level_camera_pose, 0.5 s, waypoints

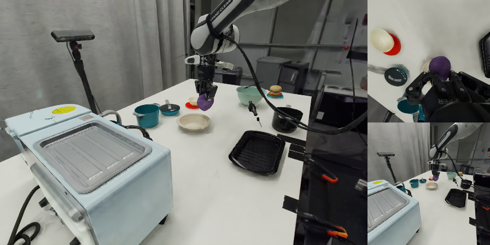R 91 317 799, 0 100 -2, 51 -2 -86, 37. Camera 427, -1 47 89, 100 2 0
R523579450500600498551498414037

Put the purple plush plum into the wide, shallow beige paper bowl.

R514581443501600500549500413000
